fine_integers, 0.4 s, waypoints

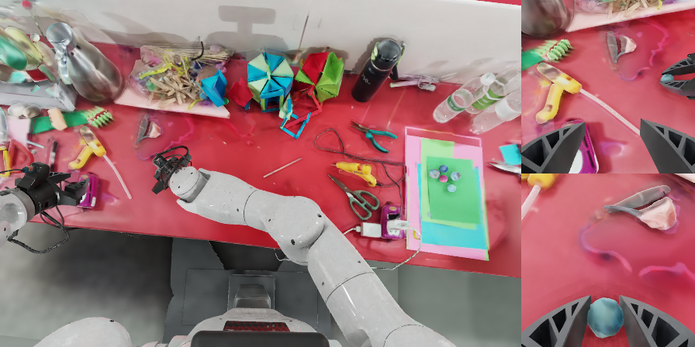R 425 295 16, 43 56 -71, 79 -61 0, 24. L 336 460 193, 55 -15 -82, -27 -96 -1, 58. Camera 154 10 967, 27 -2 -96, 3 -100 3
42492,29538,1581,-23598,-11507,-9760,2411,33559,46041,19273,28957,-4079,9162,5788

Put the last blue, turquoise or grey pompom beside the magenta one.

42506,29458,3587,-23598,-11507,-9760,1776,33561,46032,19271,28965,-4073,9168,5820
